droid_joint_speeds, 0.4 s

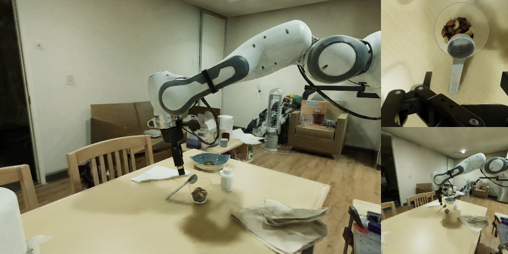R joints 15 44 -4 -72 -4 103 -22, 677 128 122, -19 -15 -97, -61 80 0, 88. Camera 235 757 458, 53 -82 -22, -84 -55 2

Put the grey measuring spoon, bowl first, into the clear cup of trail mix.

[-0.01, 0.19, 0.01, 0.18, 0.02, 0.00, 0.03, 0.00]
